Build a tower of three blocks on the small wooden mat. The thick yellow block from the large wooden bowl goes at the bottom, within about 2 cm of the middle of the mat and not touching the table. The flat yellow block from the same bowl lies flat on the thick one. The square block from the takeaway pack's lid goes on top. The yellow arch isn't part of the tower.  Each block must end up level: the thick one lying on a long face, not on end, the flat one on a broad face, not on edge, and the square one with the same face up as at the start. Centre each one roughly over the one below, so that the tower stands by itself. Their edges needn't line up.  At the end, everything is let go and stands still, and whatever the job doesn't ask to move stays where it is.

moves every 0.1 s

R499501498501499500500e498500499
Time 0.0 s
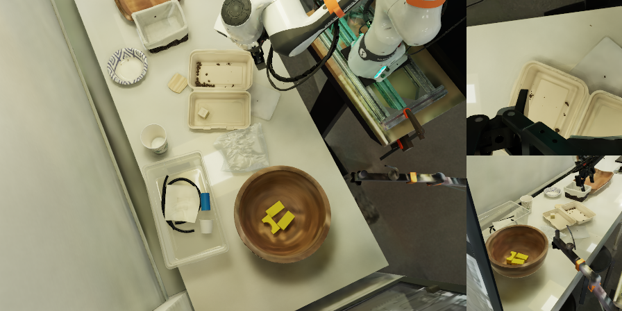C575 R514755404519594529531522408088e606647422

R497502491503496499500e492502494
R494505481507492498500e483504488
R490508467511487497500e471508480
R485511454514483496500e459513473
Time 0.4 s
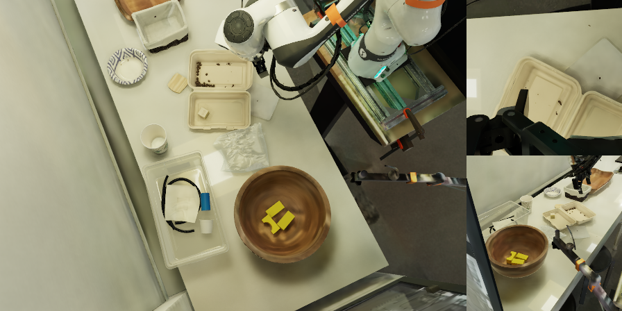C575 R514757397518592535540526412088e603648419

R483515440517481495500e448519466
R484520425517478495500e439526461
R487525410517476495500e434534457
R492528397514475496500e431542455
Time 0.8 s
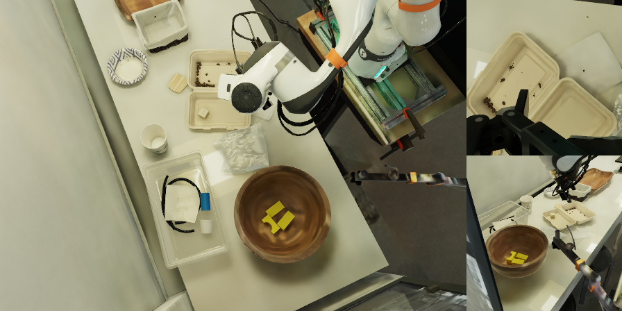C575 R514763374510584553562536431088e590653409

R499529388510475496500e430550455
R505528382505477496500e432558456
R511524381500480495500e435565459
R515518384496485495500e439571462
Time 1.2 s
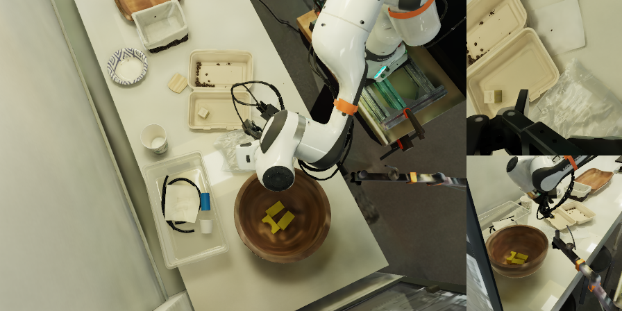C575 R520770339495581558580537454088e574667396

R515512392492491493500e443575466
R513507403489498492500e449578470
R507504418487504489500e455579474
R501504435486510487500e461578479
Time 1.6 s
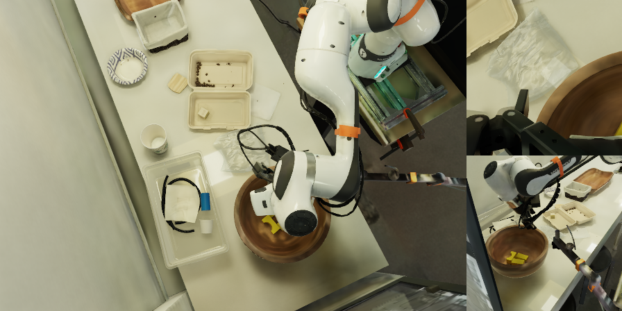C575 R527771309494587549587529459088e562685388

R494506452487514486500e467575483
R489510467489517484500e474571486
R486514480491519484500e480566488
R486517490494519484500e486558489
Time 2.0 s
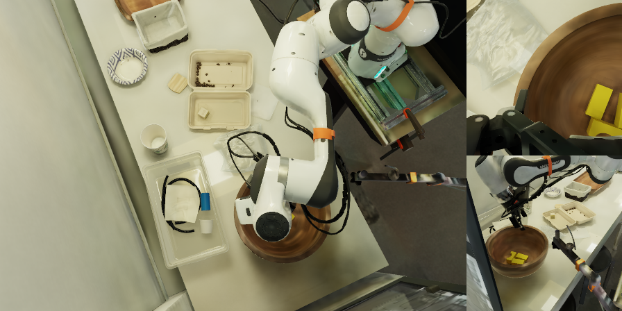C575 R524772299511592538583512446088e554702385

R488518496496518486500e491549490
R492516500498515488500e495538491
R495511501499511492500e499526492
R498505501501507495500e501515493
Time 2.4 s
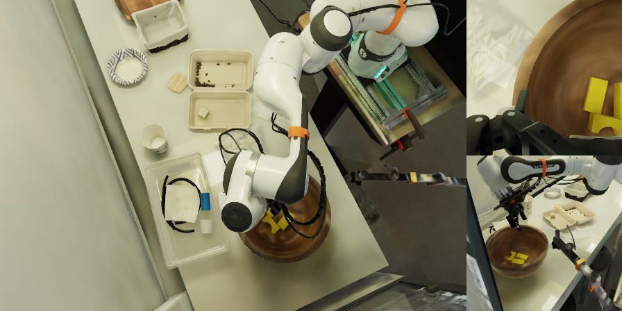C575 R521777299526591532577501436088e551713384

R500500500501504498500
R500497500502503500500
R500496500502502501500
R499497501502502501500
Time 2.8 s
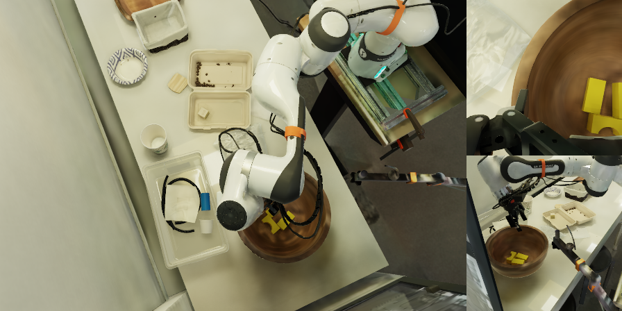C575 R521777299528591532575500434088e551715383

R499498500
hold
hold
hold
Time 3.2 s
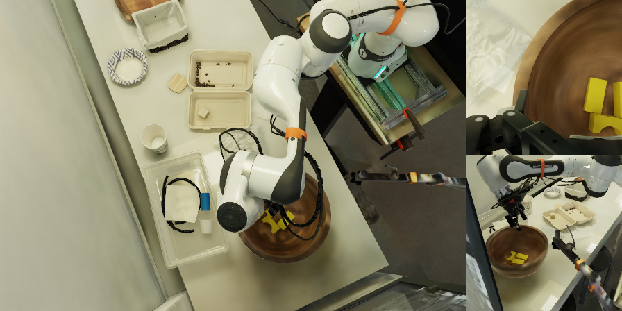C575 R521777299528590532574501433088e552715382

hold
hold
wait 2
R504505494500500501495
R508510487499500501495
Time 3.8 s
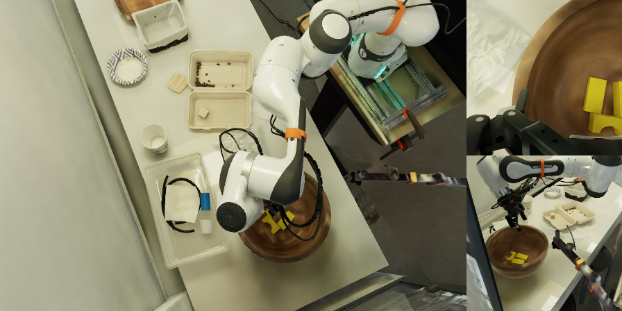C575 R521777298528590532574501433086e552715382

R514518478498500502490
R517524470497500503494
R520530461496500504486
R522534457495500504491
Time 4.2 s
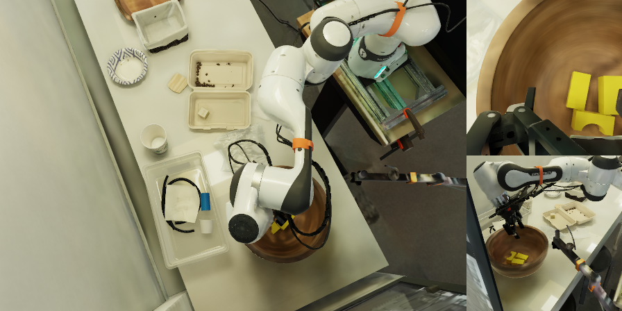C575 R527783290527591531575501433072e554718378

R521534458495500504486
R518533461496500504493
R513528466496501504489
R510523470496501503495
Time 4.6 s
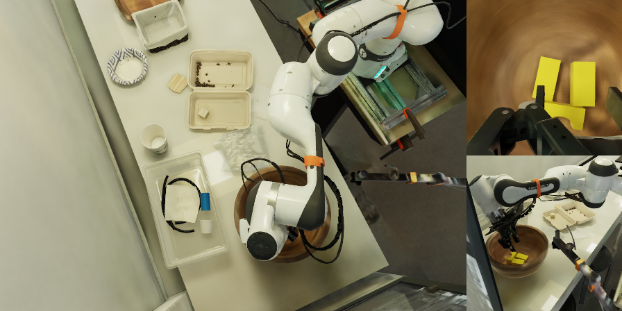C575 R535793280524593528575501434058e559722372

R506518475497501503493e515501483
R504516478497501503500e515500485
R501509484497500502500
R499501490
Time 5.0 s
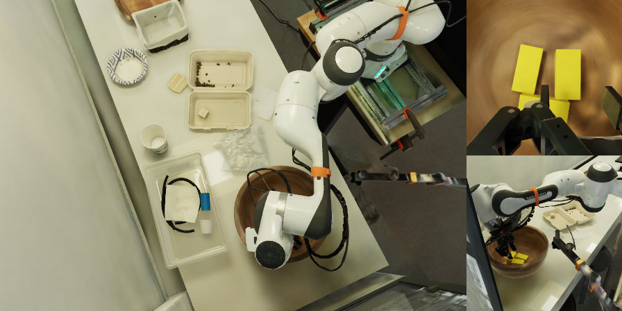C575 R538799274522594527574502433053e563724368

R497495494
R495494497
R496494497
R497495497
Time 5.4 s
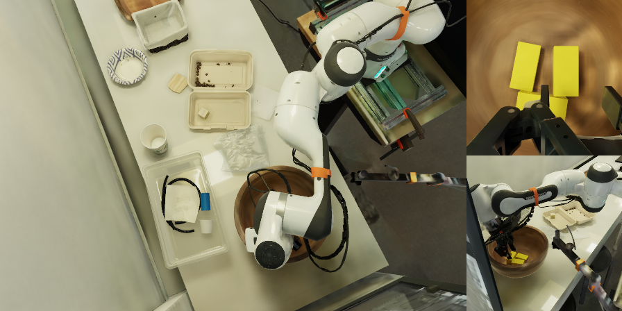C575 R537798273522594526574501432053e563724367

R497496498
R498497500
hold
hold
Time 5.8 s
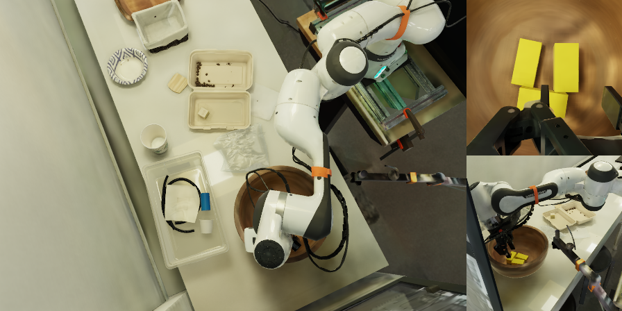C575 R536797273522594525574501433053e563723367

hold
R501502500
R502501500
hold
hold
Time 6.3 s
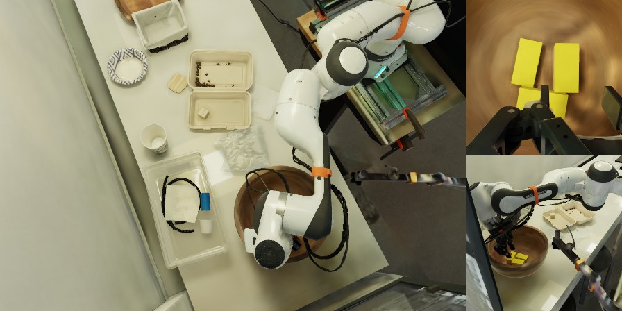C575 R537797273521594525575501434053e563723367

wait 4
R501503502
R502505503
R503509505
R504511506
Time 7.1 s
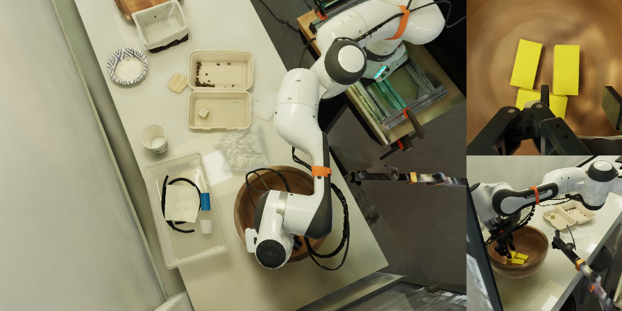C575 R537798274521594525576500435053e562723369

R504514506
R506516506
R506518506
R506519505e493500508
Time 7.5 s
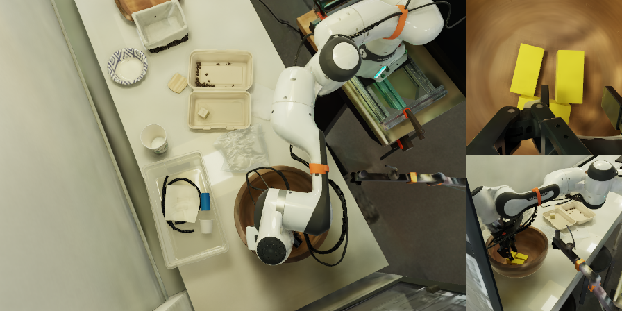C575 R538802275522594525576500435053e559724371

R505518504e494499507
R505516504
R503511504
R502507503
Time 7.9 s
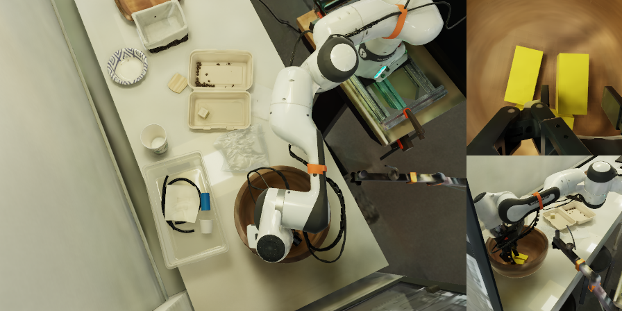C575 R539808276522594525576499435053e558725373

R502506502
R502506502
R503506501
R503507501e500495500
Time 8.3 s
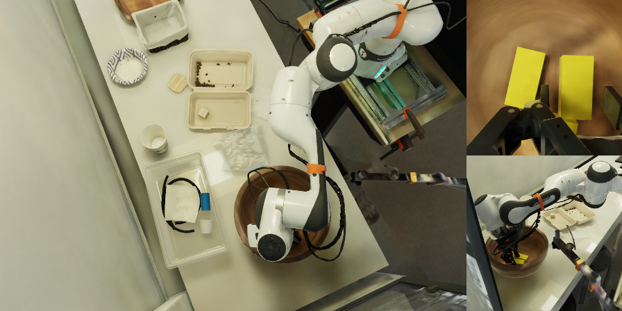C575 R539810277522594525576500435053e557725373

R503507500e500495500
R502506501
hold
R501497500
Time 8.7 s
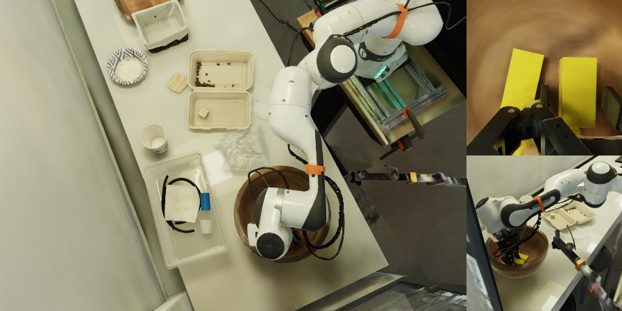C575 R540814278523594525575499434053e557725374

R501495499
R500494499
R500494499
R501495499
R501496499
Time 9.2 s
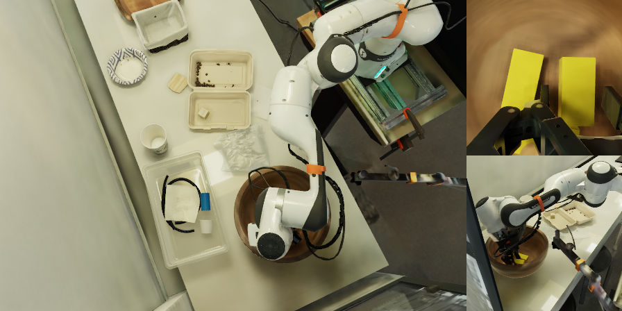C575 R540813277522594525575500434053e557724374

R501497500
hold
hold
hold
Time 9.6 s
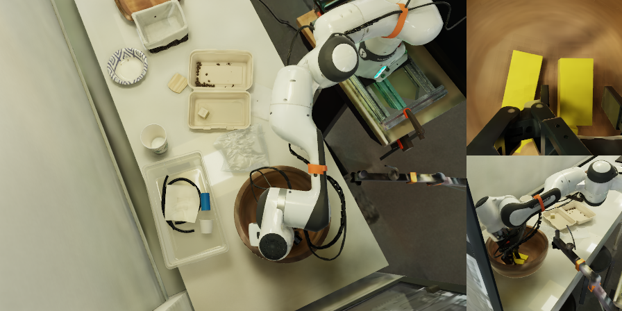C575 R540812277521594525575501434053e557724374

hold
hold
R500500499500500500460
R500500499500500500460
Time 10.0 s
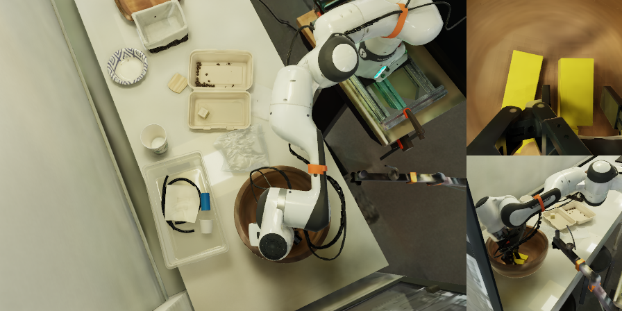C575 R540812277521594525575501434046e557724374

R500500499500500500460
R500500499500500500460
R500500499500500500469
R500501500500500500471
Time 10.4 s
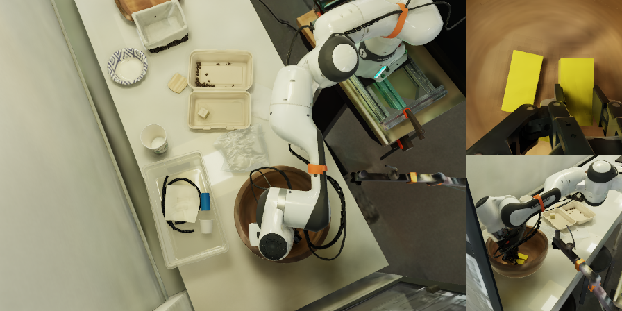C575 R540812277521594525575501434029e557723374

R500501500500500500471
R500501500500500500471
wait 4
R501493500
R501486501
R502477502
R503469503
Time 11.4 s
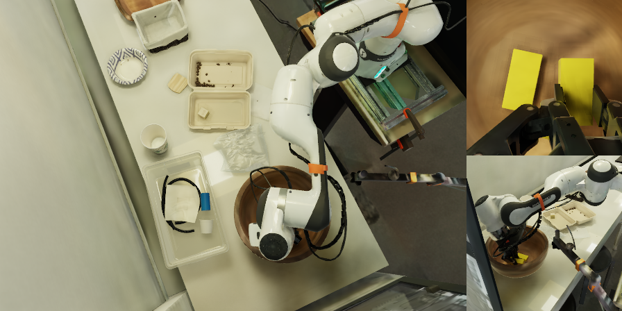C575 R540810277521595524575501433029e557722374

R501463508
R499460513
R494459519503499498490
R489458524503499498490
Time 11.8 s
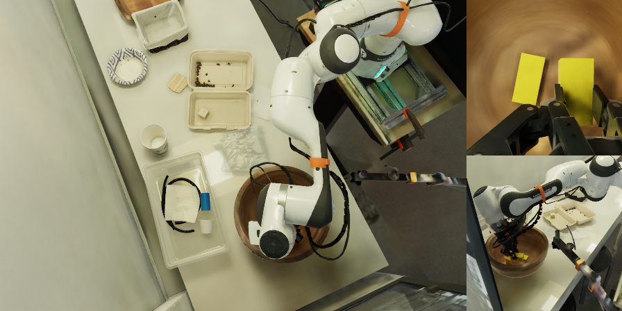C575 R539800278521595524574501433029e556717376

R483457529503499498490
R478456533503499498490
R473452539503498497490
R469449543502496497490
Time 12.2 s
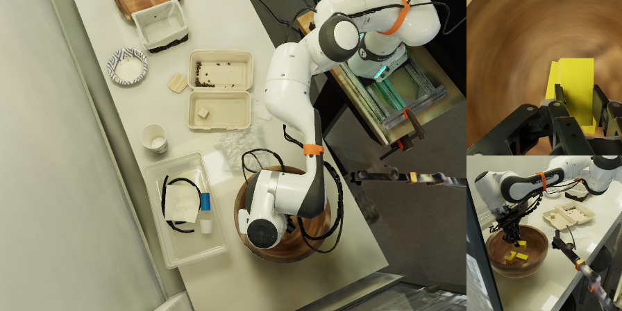C575 R531788286523594526573502431029e553712381

R464451548502495497490
R460455553502494497490
R460465554502493497490
R462474552501492497490
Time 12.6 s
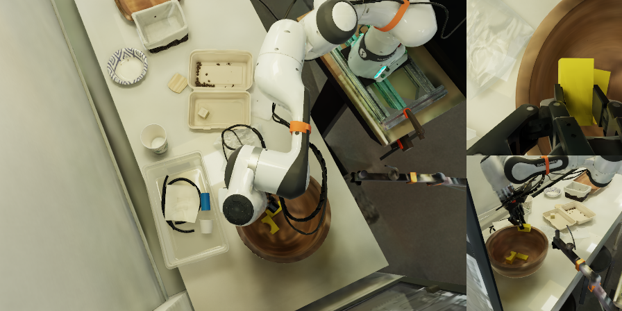C575 R518777300523593528574502433029e550706389

R465484550501491498490
R466490549500490498490
R463495553500489499490
R459499557500488500490
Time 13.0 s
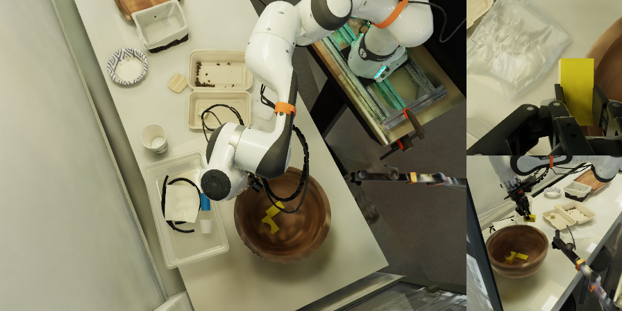C575 R507775314524593529578500437029e546704399

R451504564500487501490
R446509568500485502490
R442512570499485502490
R440515570498484503490
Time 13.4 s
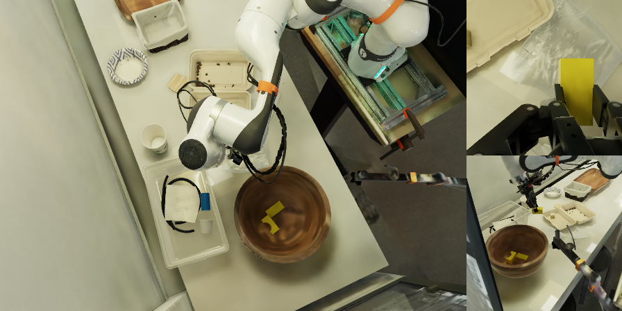C575 R491779334521593531583499445029e543704410

R439516569498484503490
R439517568498484503490
R439519566498484503490
R439521564498485502490
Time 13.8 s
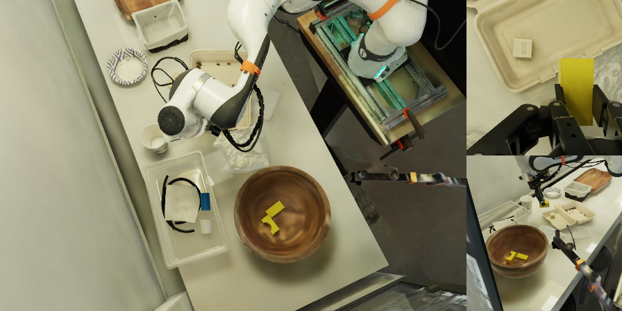C575 R473784356516593532589500455029e541705422

R440524563498485502490
R439527561498486501490
R441528556498488501490
R443529551498489500490
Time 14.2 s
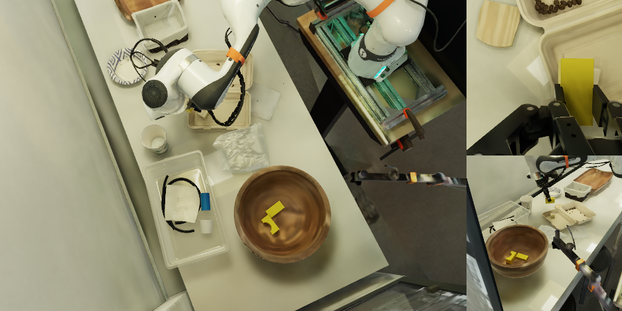C575 R457792376512594532593501464029e540708428

R450527542498491500490
R456525535498492500490
R463522528499493500490
R467520523499494500490
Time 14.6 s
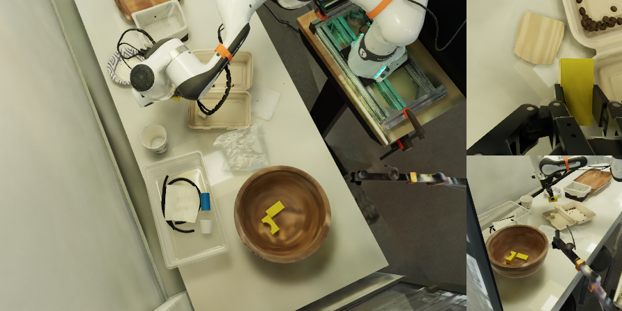C575 R446799389510594532595500469029e539714429

R471517518500495500490
R474515515500495500490
R481511509500496500490
R486508504500497500490
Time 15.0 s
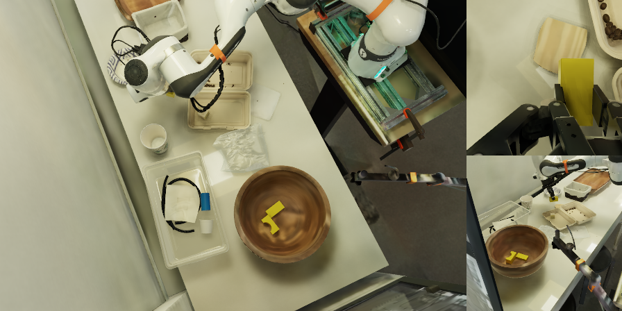C575 R442802393510594531596500471029e539718427

R490506501500497501490
R491504501501497501490
R492504501501497501490
R493504502501497500490
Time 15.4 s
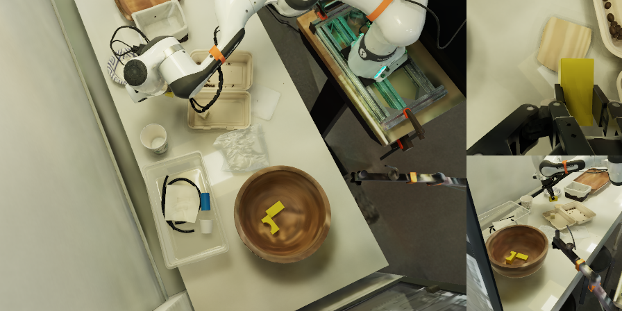C575 R440803393509594532596501472029e538718426

R494504501
R496504500
R498502499
hold
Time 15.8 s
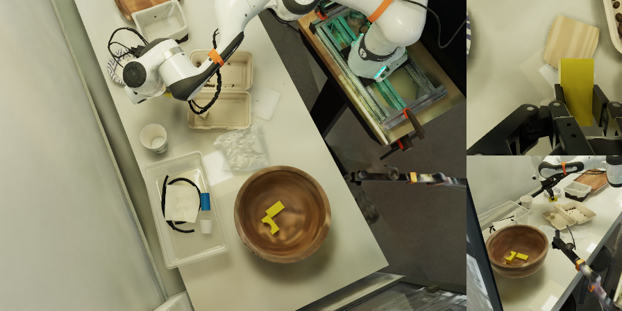C575 R439804393508594532596501474029e538720424

hold
R502498500
R502498500
R503499501
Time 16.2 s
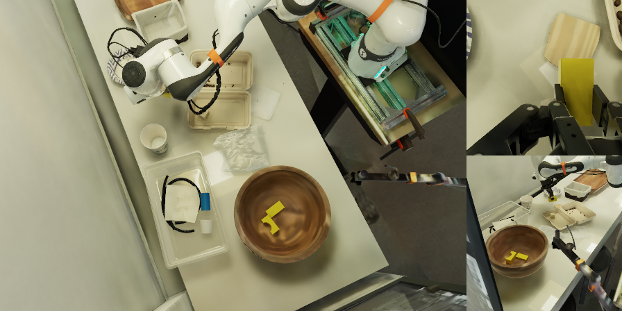C575 R438804393508594532596501473029e538720424

R503499501
R503500502
R502500501
hold
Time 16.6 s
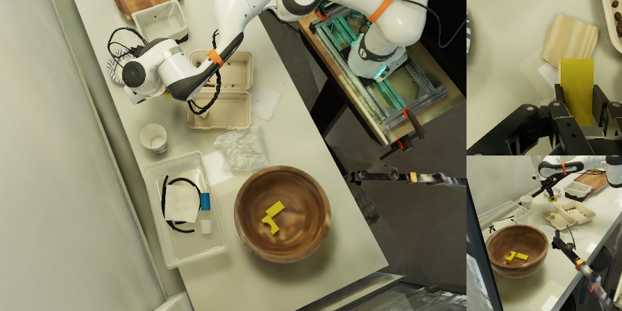C575 R439804393509594532596500473029e538720424

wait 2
R503502507
R506504513
R508506519
R509506522
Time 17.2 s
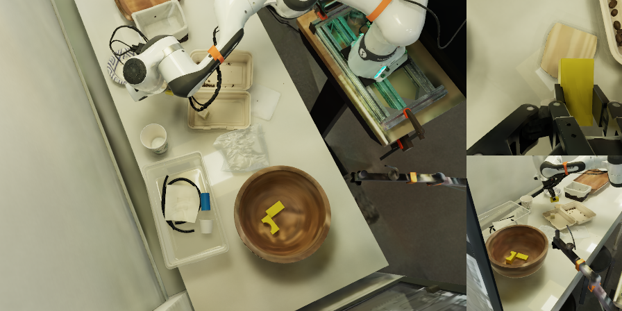C575 R440805397510594532596499473029e538720428

R509505522
R508504520
R507504516501500503490
R506504514501500504490
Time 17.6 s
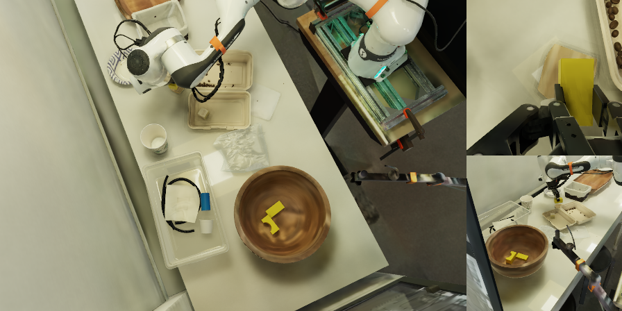C575 R443808403511594531597497474029e539720435

R505506509501501504490
R504508507501501504490
R502508504501501503490
R501509502501501503490
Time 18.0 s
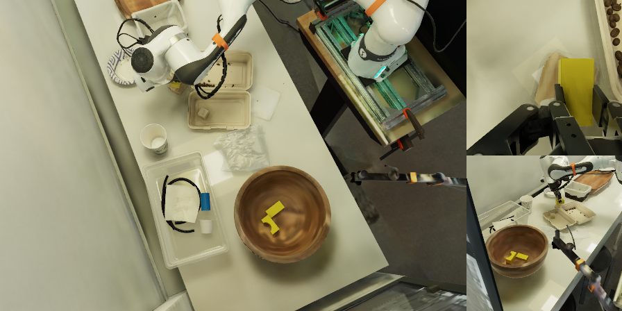C575 R444810406511594531597497475029e540719439

R499510501501501503490
R499511500501502504490
R498512500501502504490
R498512500501502503490
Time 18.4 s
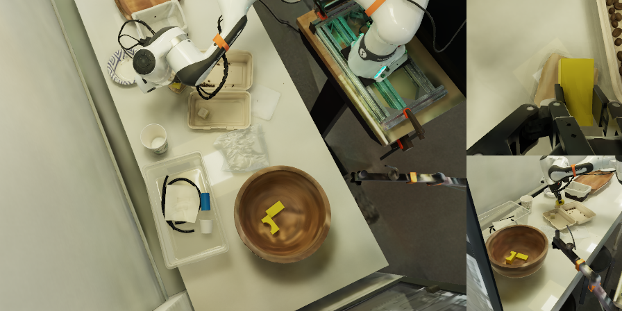C575 R444812406510594531597498475029e540720440

R498511500501502503490
R498511500501502503490
R497510499501502503490
R497509499501502503490
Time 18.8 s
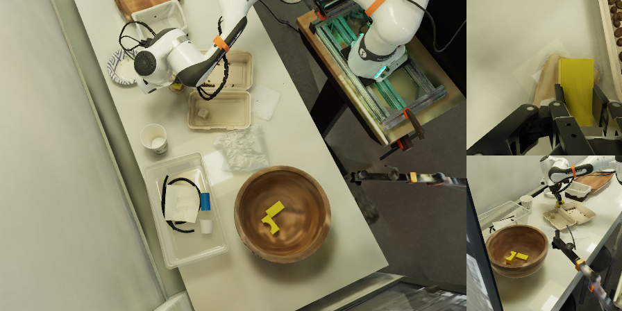C575 R445814406510594532597498475029e539721440

R497507499501502503490
R496506499501502503490
R496505499501502503490
R496504498501502503490
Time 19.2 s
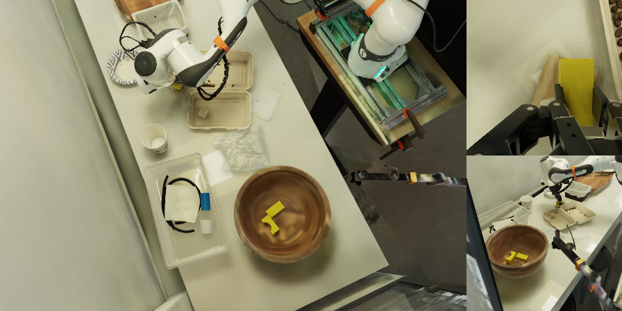C575 R445815406510594532597498475029e539721440

R496504498501502503490
R497503499501501503490
R498501499
hold
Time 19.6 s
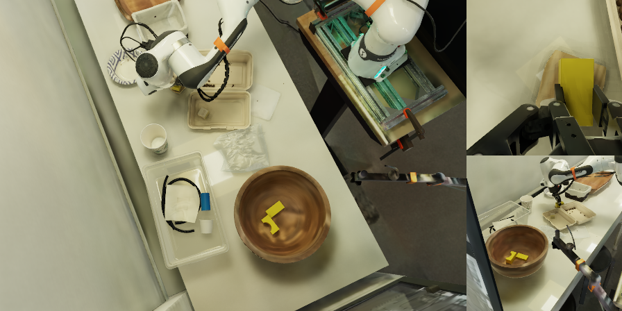C575 R444816406509595532596500473029e539721440

R500497501
R500497501
R501497502
R501497501
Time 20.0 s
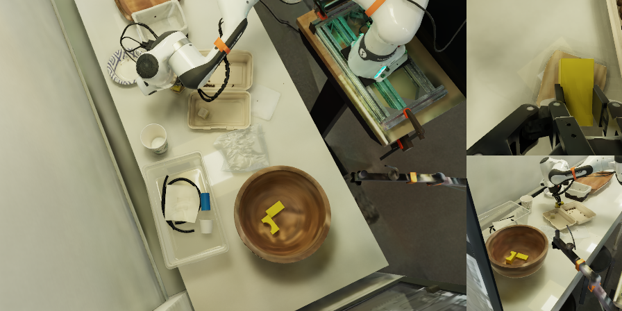C575 R444816406508594532596501474029e539721440

R501498501
hold
hold
hold
hold
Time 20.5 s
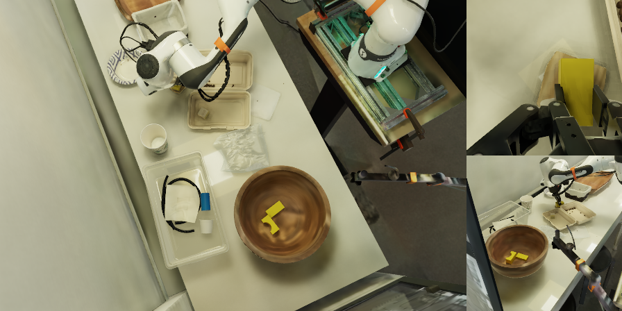C575 R444816406508594533597501474029e539720440

R501500500499501499519
R501500500499501499519
R501500500499501499519
R501500500499500499512
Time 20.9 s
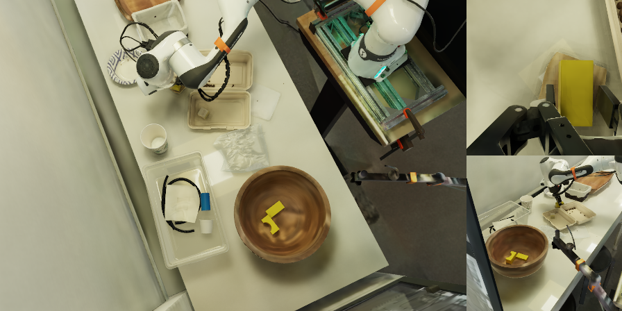C575 R444816406508594533596501474046e539720440

hold
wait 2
R501500498
hold
hold
